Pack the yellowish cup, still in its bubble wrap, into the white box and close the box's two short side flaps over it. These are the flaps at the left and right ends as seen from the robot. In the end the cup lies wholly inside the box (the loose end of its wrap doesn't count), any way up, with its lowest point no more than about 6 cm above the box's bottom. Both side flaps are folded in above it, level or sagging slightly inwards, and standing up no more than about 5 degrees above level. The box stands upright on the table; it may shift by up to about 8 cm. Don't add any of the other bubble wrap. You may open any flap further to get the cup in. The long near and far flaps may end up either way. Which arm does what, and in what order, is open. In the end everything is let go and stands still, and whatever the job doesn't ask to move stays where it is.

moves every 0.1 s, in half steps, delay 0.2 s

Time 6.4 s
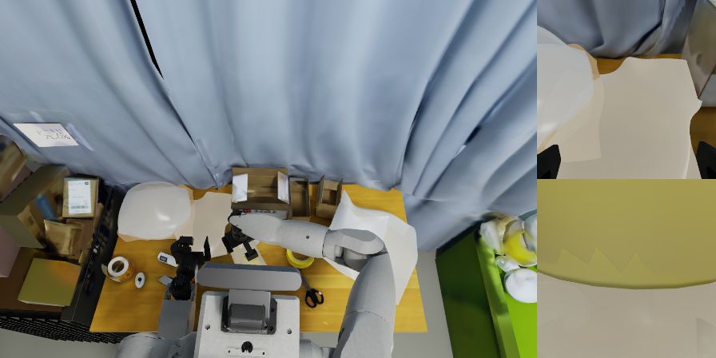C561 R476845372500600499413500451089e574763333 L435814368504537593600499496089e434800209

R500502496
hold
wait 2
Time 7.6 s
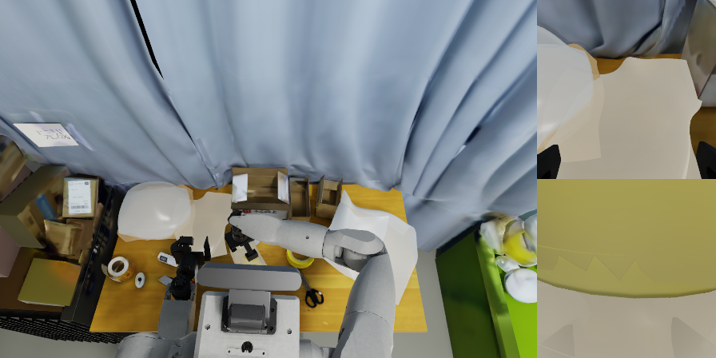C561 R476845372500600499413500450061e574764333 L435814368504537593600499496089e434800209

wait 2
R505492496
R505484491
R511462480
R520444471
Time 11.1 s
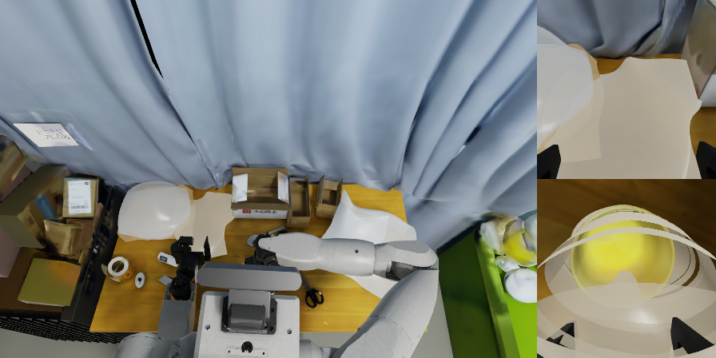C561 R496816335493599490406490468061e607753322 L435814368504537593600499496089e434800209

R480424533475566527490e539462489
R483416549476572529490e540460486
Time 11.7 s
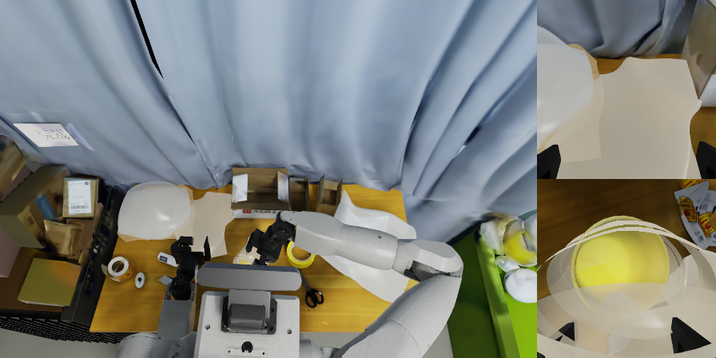C561 R491795345456588483416466543061e617743318 L435814368504537593600499496089e434800209

R529408588484572518490e538458477
R540416580484566514490e536462477
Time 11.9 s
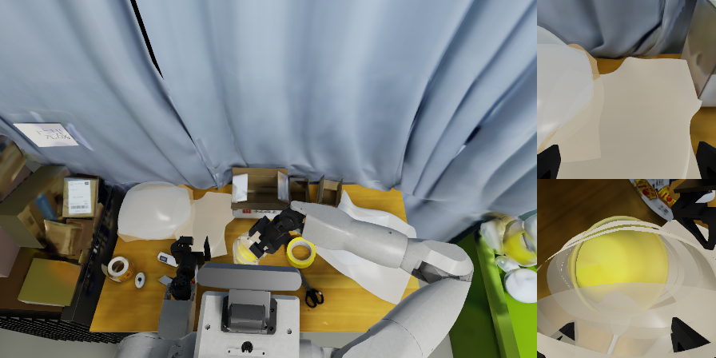C561 R492786354446584491434465567061e621739316 L435814368504537593600499496089e434800209

R545422572484560509490e530464478
R548432562486554508490e526468480
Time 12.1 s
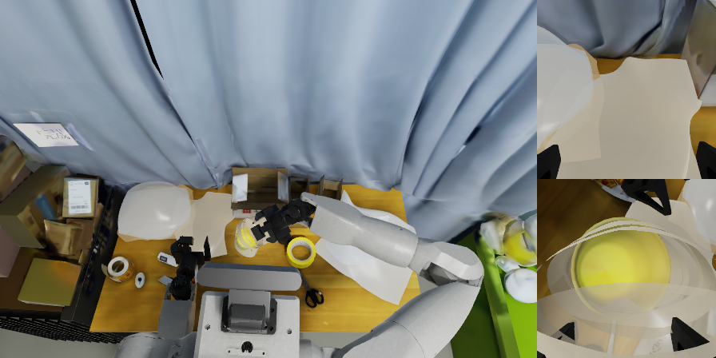C561 R495779362441581500456467583061e625735313 L435814368504537593600499496089e434800209

R544442550489546505490e522472481
R539454537491536504490e518478486
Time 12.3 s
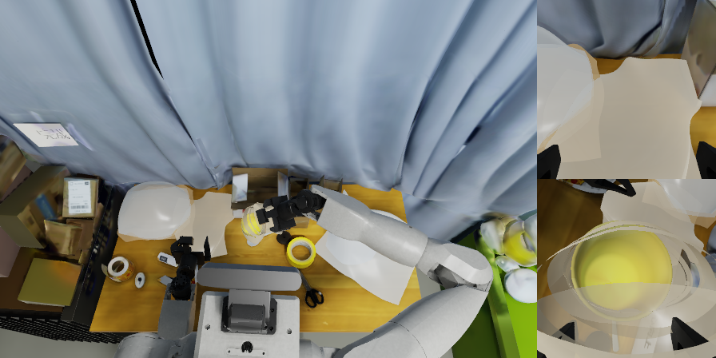C561 R500772369440579508475472593061e628732311 L435814368504537593600499496089e434800209

R527462527495524502490e513484490
R514474518497514503490e506490495
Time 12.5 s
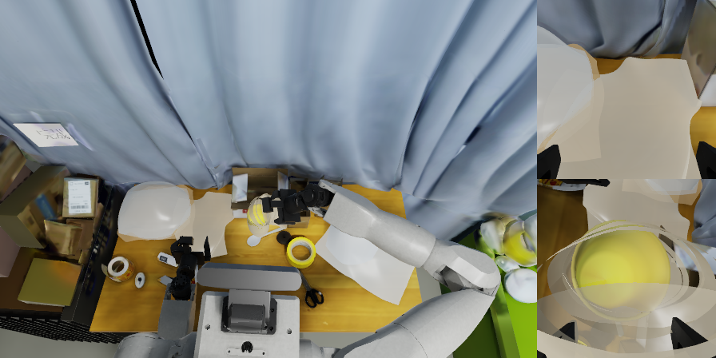C561 R504769372441580512487476596061e630730310 L435814368504537593600499496089e434800209

R502482510501506502490e502494499
R495488504
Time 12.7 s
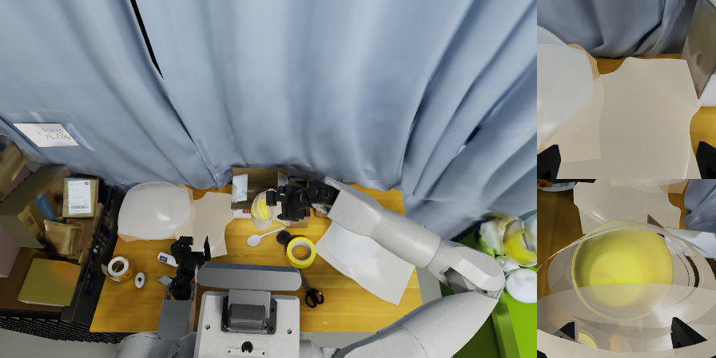C561 R508765375442580516497479598061e631729308 L435814368504537593600499496089e434800209

R493488503
R493488503
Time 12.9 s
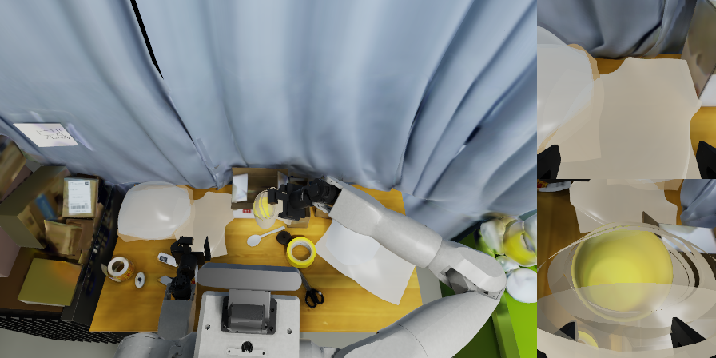C561 R509765376442580517499479598061e631728308 L435814368504537593600499496089e434800209

R495488502
R495488502
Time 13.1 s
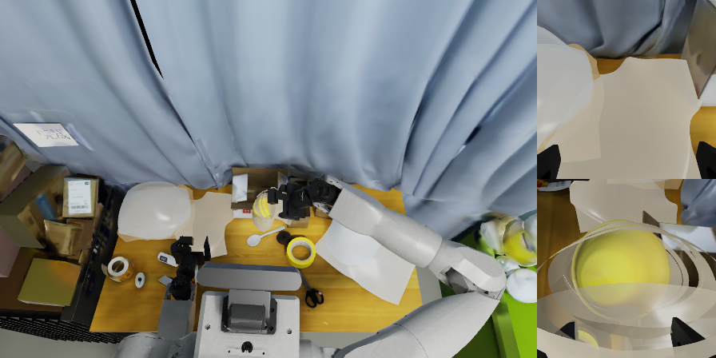C561 R509765376442580516499479598061e631728308 L435814368504537593600499496089e434800209

R495490502
R496494500
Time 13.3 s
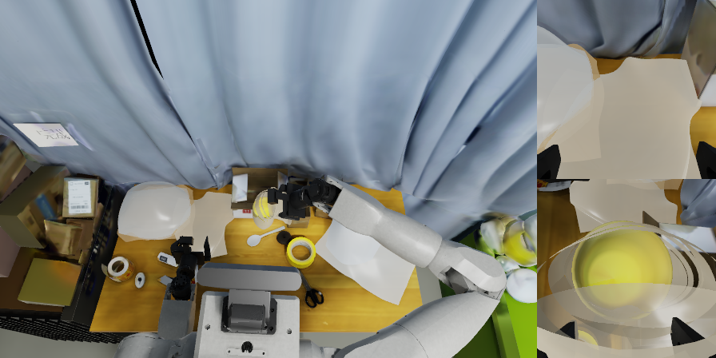C561 R509765376442580517499479598061e631728308 L435814368504537593600499496089e434800209

R497496499
hold
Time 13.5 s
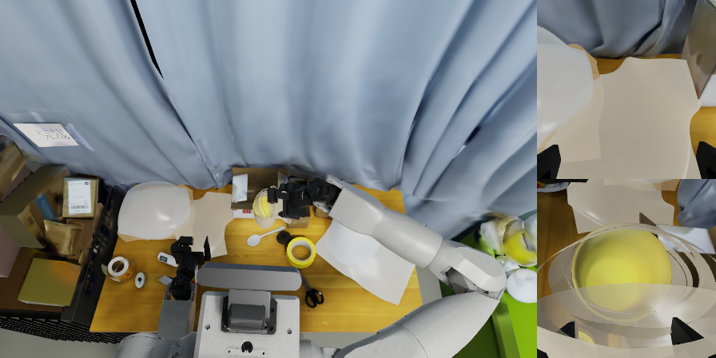C561 R509764376442580518499478598061e631728308 L435814368504537593600499496089e434800209

hold
hold
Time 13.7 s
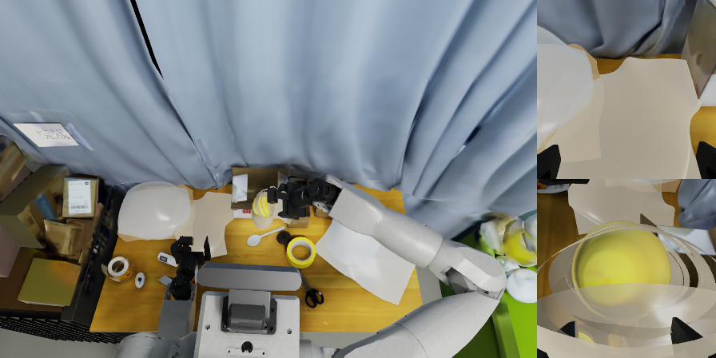C561 R509764376442580517499478598061e631728308 L435814368504537593600499496089e434800209

hold
hold
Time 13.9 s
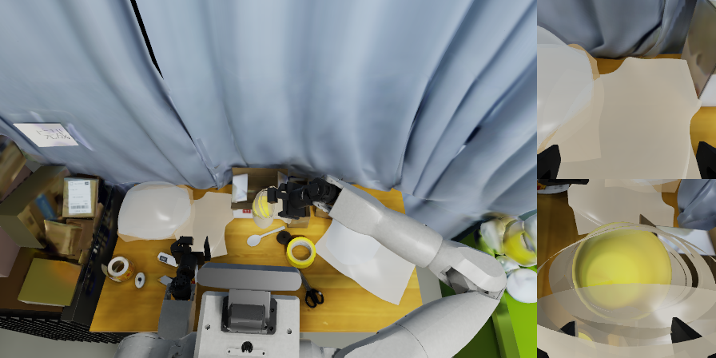C561 R509764376442579517499478598061e631728308 L435814368504537593600499496089e434800209

hold
hold
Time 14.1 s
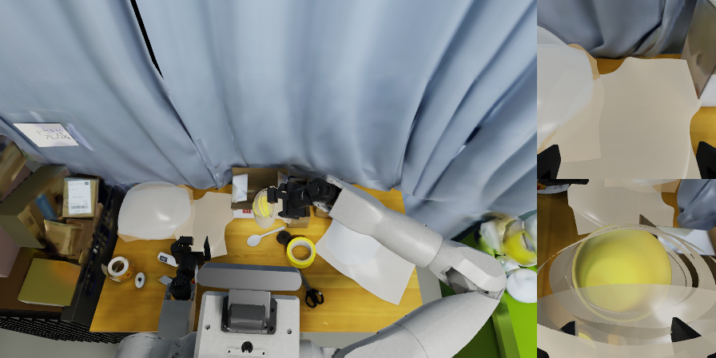C561 R509764376442579517499478598061e631728308 L435814368504537593600499496089e434800209

hold
hold
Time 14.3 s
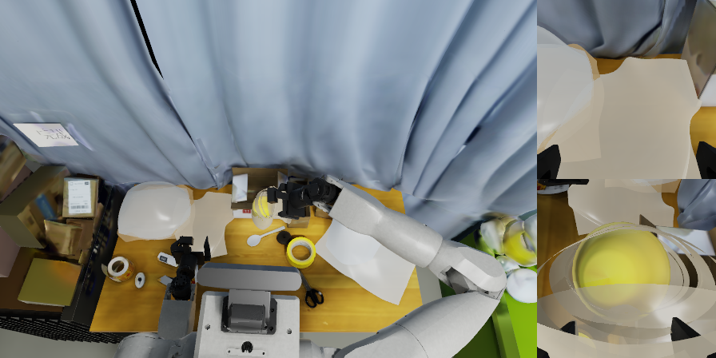C561 R508764376442579517499478598061e631728308 L435814368504537593600499496089e434800209

hold
hold
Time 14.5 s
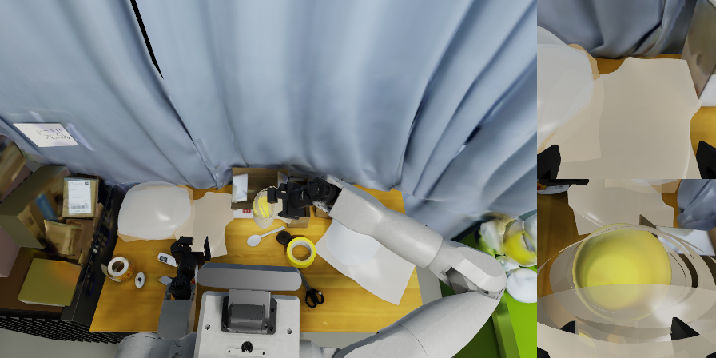C561 R508764376442579517499478598061e631728308 L435814368504537593600499496089e434800209

hold
hold
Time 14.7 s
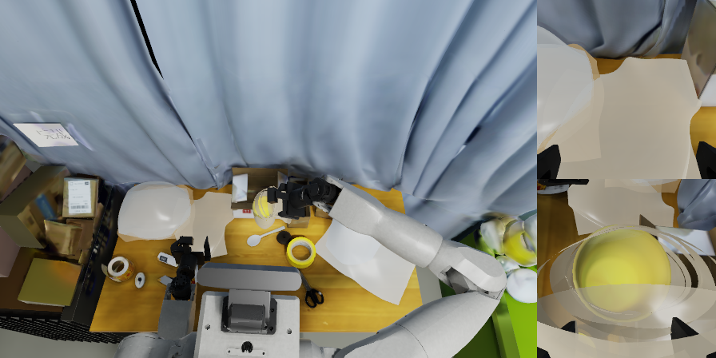C561 R508763376442579517499478598061e631728308 L435814368504537593600499496089e434800209

hold
hold
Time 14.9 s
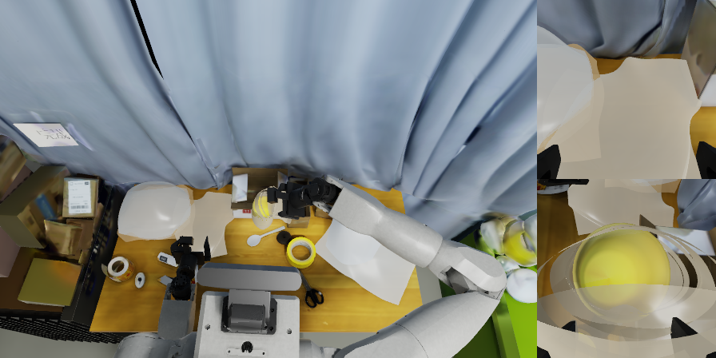C561 R508763376442579517499478598061e631728308 L435814368504537593600499496089e434800209

hold
hold
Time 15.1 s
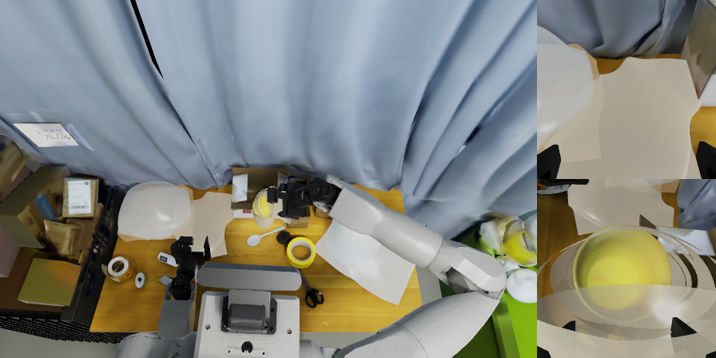C561 R508763376442579517499478598061e631728308 L435814368504537593600499496089e434800209

hold
hold
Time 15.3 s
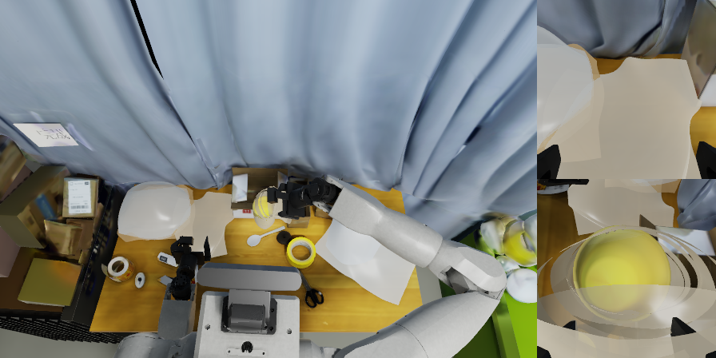C561 R508763376442579517499478598061e631728308 L435814368504537593600499496089e434800209

hold
hold
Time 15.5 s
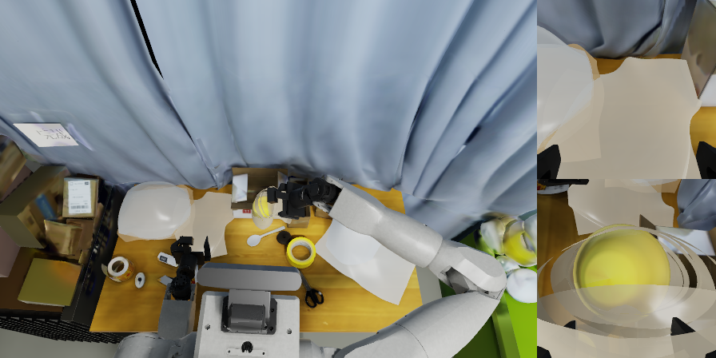C561 R508763376442579517499478598061e631728308 L435814368504537593600499496089e434800209

hold
hold
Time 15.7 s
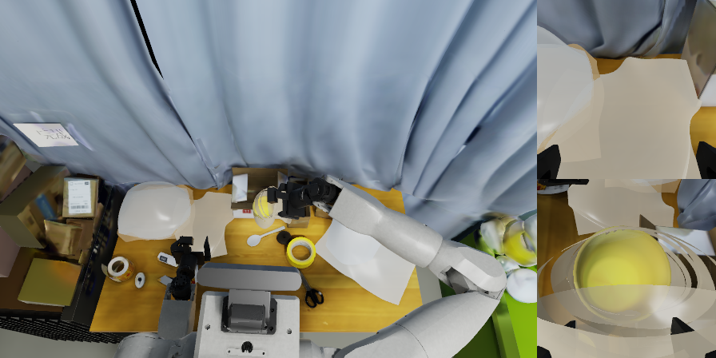C561 R508763376442579517499478598061e631728308 L435814368504537593600499496089e434800209

hold
hold
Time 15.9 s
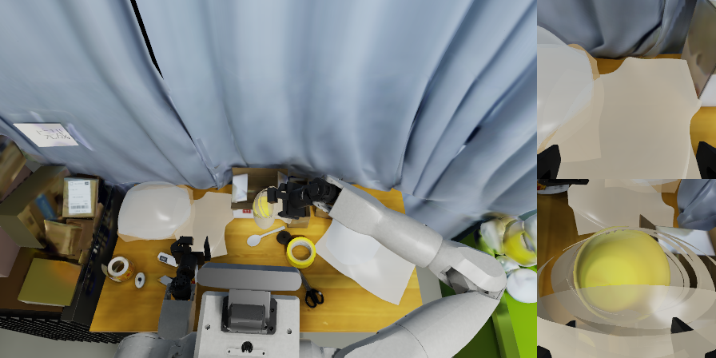C561 R508763376442579517499478598061e631728308 L435814368504537593600499496089e434800209

hold
hold
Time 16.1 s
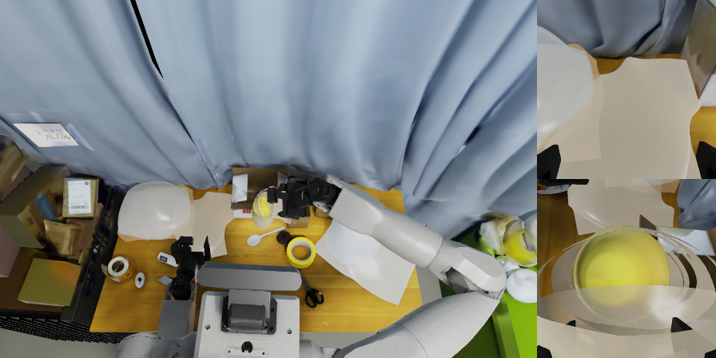C561 R508763376442579517499478598061e631728308 L435814368504537593600499496089e434800209

hold
hold
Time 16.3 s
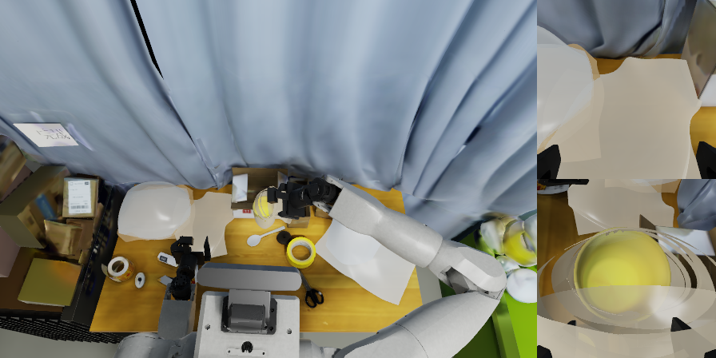C561 R508763376442579517499478598061e631728308 L435814368504537593600499496089e434800209

hold
hold
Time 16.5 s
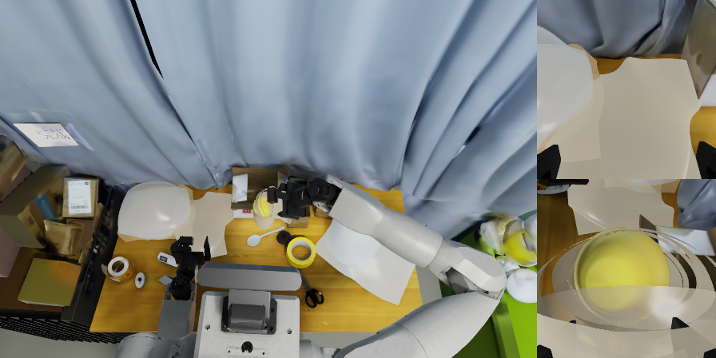C561 R508763376442579517499478598061e631728308 L435814368504537593600499496089e434800209

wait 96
R500502509
R498500516
R494500536503502497490
R491502552505502496490
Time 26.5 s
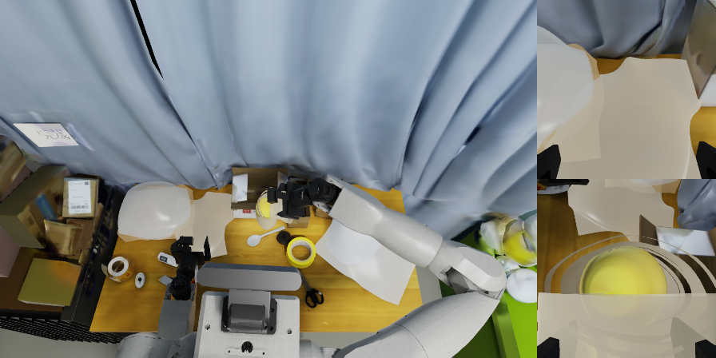C561 R508763376442579517499478598061e631728308 L435814368504537593600499496089e434800209

R488500576506502493490
R486500592507502492490e460478557
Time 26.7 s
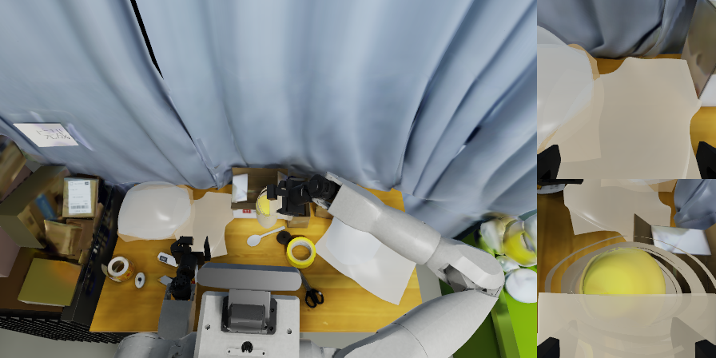C561 R508764380442580518500478598061e630728311 L435814368504537593600499496089e434800209

R484502606510504489490e453476561
R483500608512504488490
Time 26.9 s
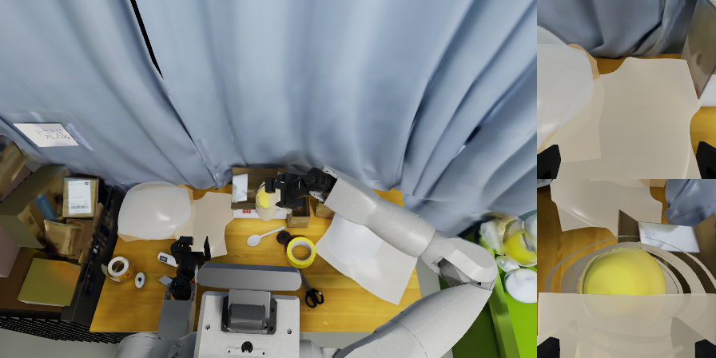C561 R508765387445581519500477597061e626727315 L435814368504537593600499496089e434800209

R483518595515504489490
R486542576516504486490
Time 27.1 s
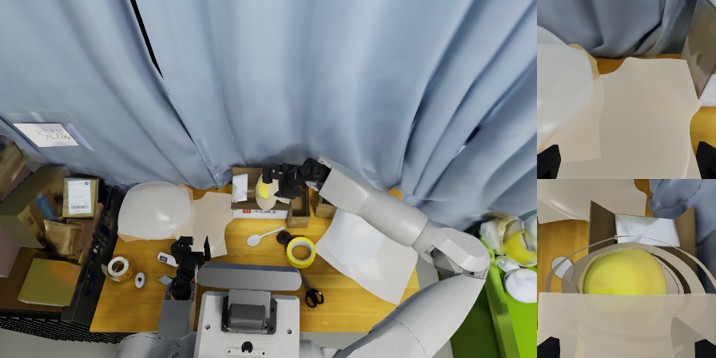C561 R507766395447582522500475597061e623725319 L435814368504537593600499496089e434800209

R491570554515506485490
R491584539515506485490
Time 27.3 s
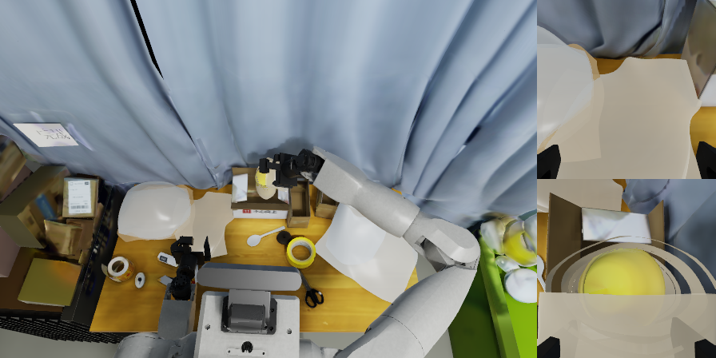C561 R506767408452583529502468595061e618725325 L435814368504537593600499496089e434800209

R492596521507502481490
R495608509499498478490
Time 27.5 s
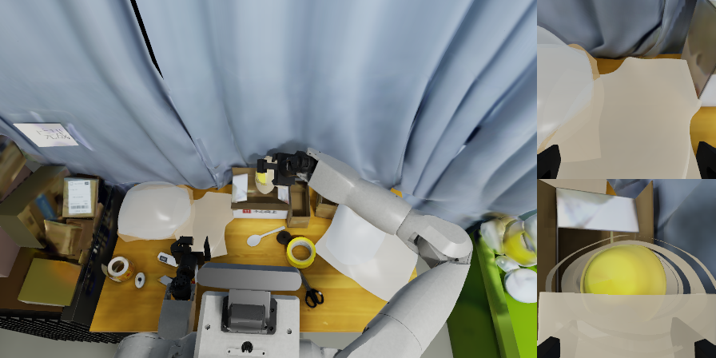C561 R506774413458584535502462593061e614727327 L435814368504537593600499496089e434800209

R494604505491496480490
R494594507487494480490
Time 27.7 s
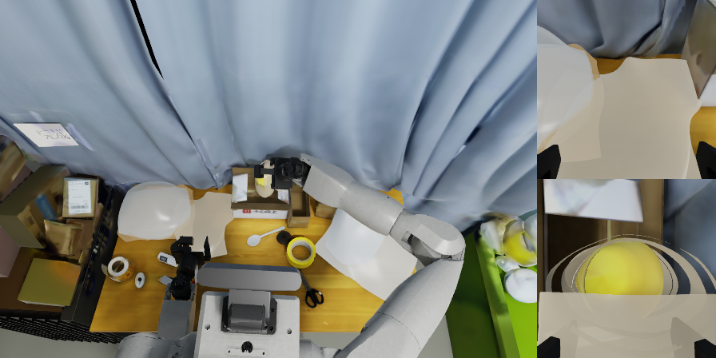C561 R505784414463586536499461592061e612729329 L435814368504537593600499496089e434800209

R493584508483494481490
R493576508482494484490
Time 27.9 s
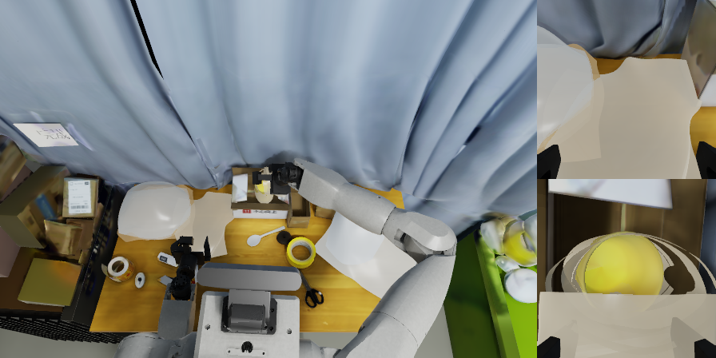C561 R506795414469590531495465594061e608731332 L435814368504537593600499496089e434800209

R493566510486496489490e454534519
R498562510491498489490e460544509
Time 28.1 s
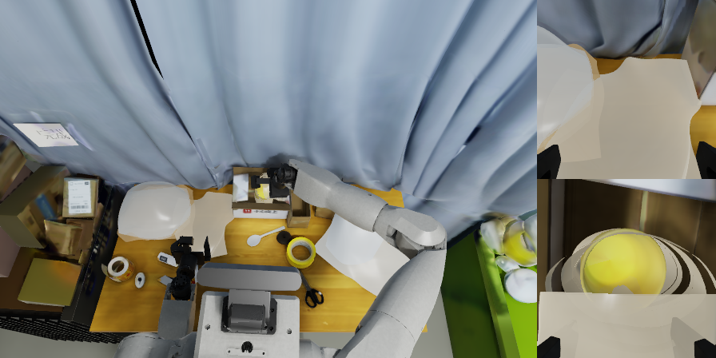C561 R505804414474593524491473596061e603732335 L435814368504537593600499496089e434800209

R497556503493500494490
R501556493493500494490
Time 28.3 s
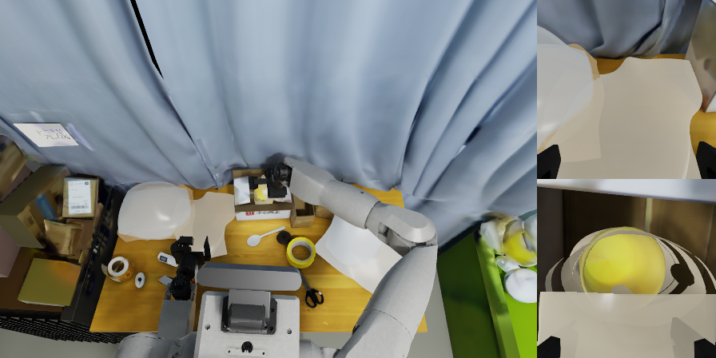C561 R504808416477595520488477596061e599734337 L435814368504537593600499496089e434800209

R502536495
R500524496e490530493
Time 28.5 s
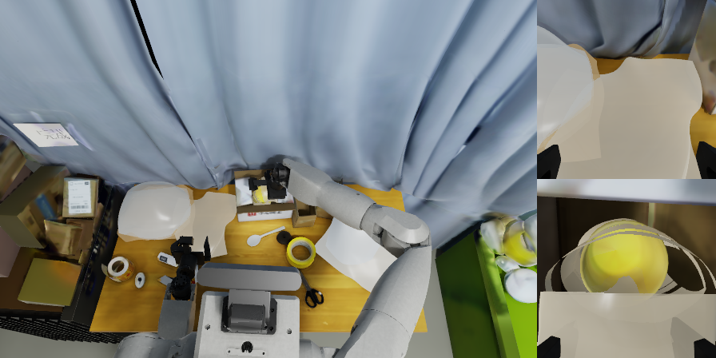C561 R504814416478596518488479597061e596737337 L435814368504537593600499496089e434800209

R501520493e494528492
R501524488
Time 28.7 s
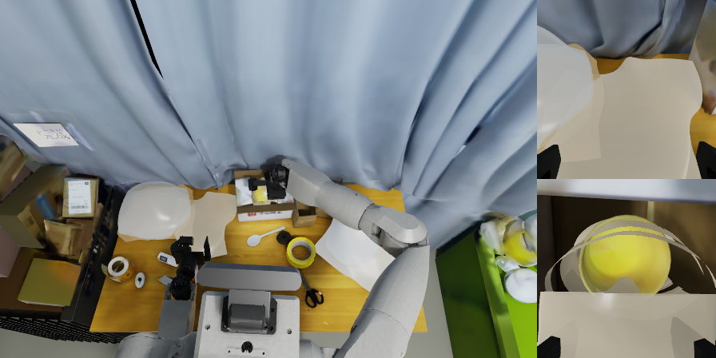C561 R504815417479596519488479597061e596738337 L435814368504537593600499496089e434800209

R504522489
R504512494
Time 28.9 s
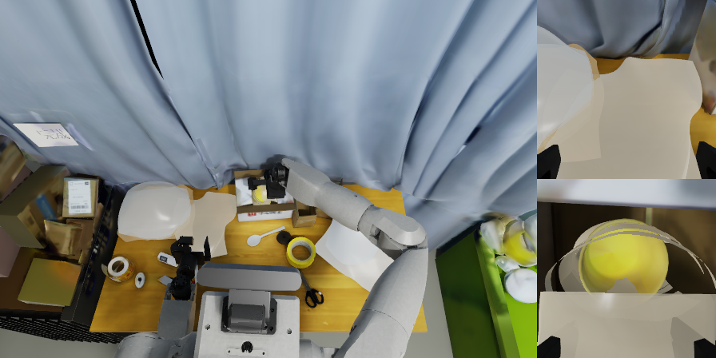C561 R504815417478596518488479597061e595741336 L435814368504537593600499496089e434800209

R504512494
R504512494
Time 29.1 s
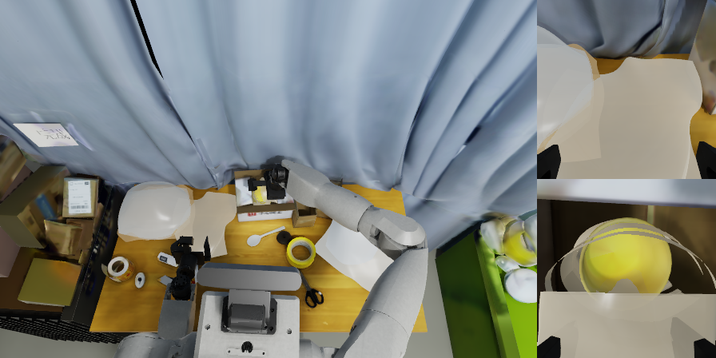C561 R504815417478596519488478597061e595741336 L435814368504537593600499496089e434800209

R502510495
R501508493
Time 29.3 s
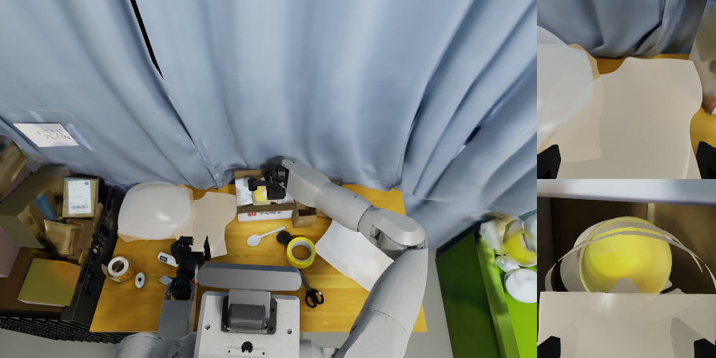C561 R504815417479596518488479597061e595741336 L435814368504537593600499496089e434800209

R499506494
R500504496
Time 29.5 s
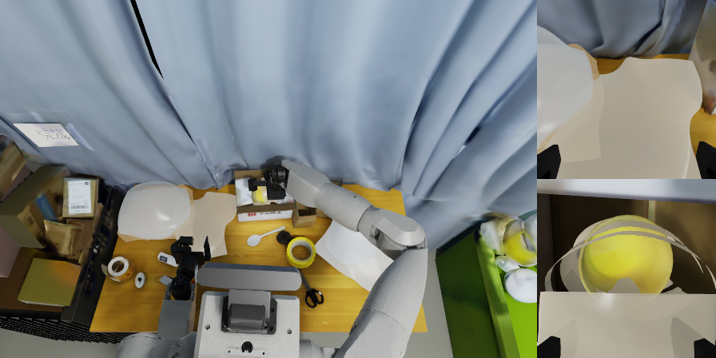C561 R504816417479596518488479597061e595741336 L435814368504537593600499496089e434800209

hold
hold
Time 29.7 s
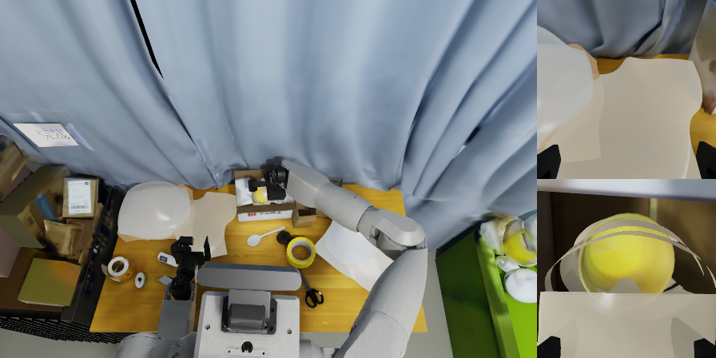C561 R504816417479596518488479597061e595741336 L435814368504537593600499496089e434800209

hold
R500502500500498500515
R500502500500500500515
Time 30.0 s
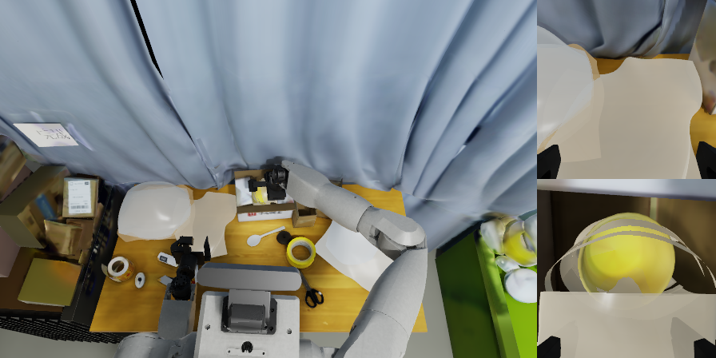C561 R505816417479596518487479597061e595741336 L435814368504537593600499496089e434800209

R499500498500500500514
R500496504
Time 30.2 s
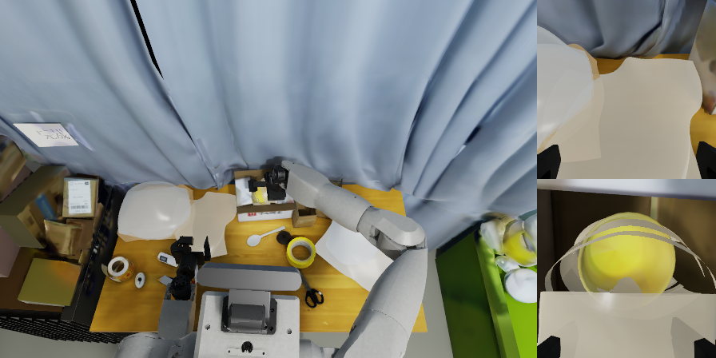C561 R505817417480596518487479597061e595741336 L435814368504537593600499496089e434800209

R501496506
R501496506
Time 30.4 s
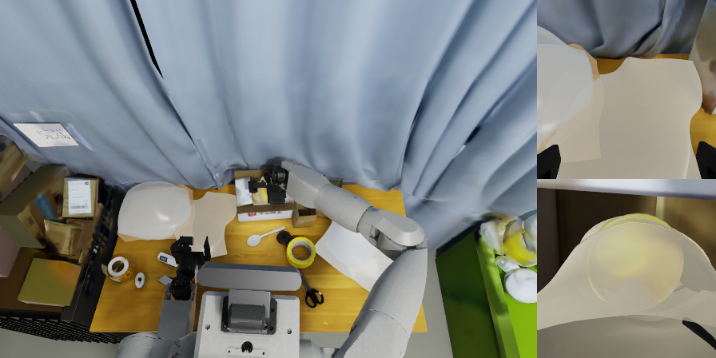C561 R505817416480596517487480597075e595742336 L435814368504537593600499496089e434800209

R502496504
R503484503503500501500
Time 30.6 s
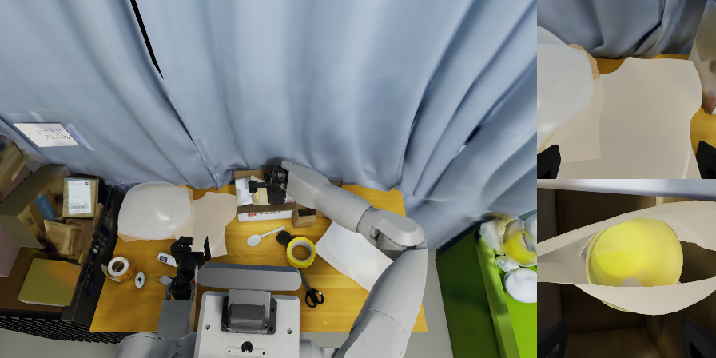C561 R505817416480596517487480597075e595742336 L435814368504537593600499496089e434800209

R507472501507500501500
R516444502512500501500
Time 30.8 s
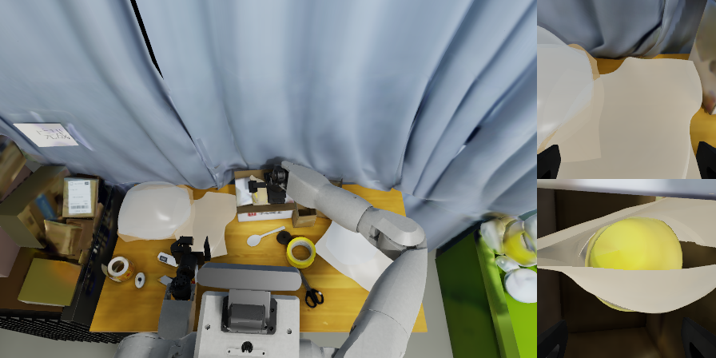C561 R504817416480596518487480597075e595742336 L435814368504537593600499496089e434800209

R529418507517502503500
R553420511509500500500e552470479
